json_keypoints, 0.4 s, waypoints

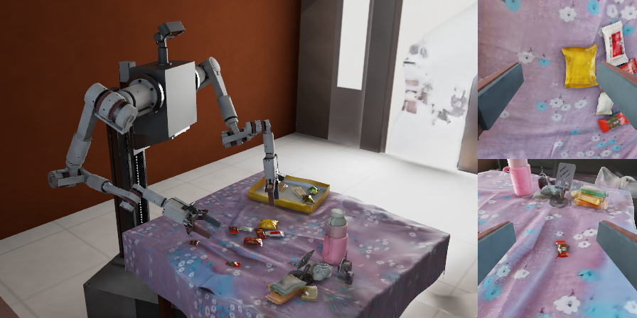R 399 -411 118, 94 -1 -35, 0 -100 3, 78. L 512 -61 89, 14 -8 -99, 5 -99 9, 74. Camera 949 -1676 884, -32 88 -34, 94 34 0
{"right": {"points": [286.5, -409.7, 160.0, 398.5, -361.6, 116.0, 399.0, -459.5, 119.2]}, "left": {"points": [494.6, -51.1, 207.6, 514.0, -107.4, 93.4, 509.5, -14.3, 85.1]}}

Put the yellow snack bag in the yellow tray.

{"right": {"points": [286.6, -411.4, 158.6, 398.6, -363.6, 114.4, 398.8, -461.4, 117.5]}, "left": {"points": [474.5, -99.0, 196.8, 497.7, -155.7, 83.3, 487.6, -62.1, 73.9]}}
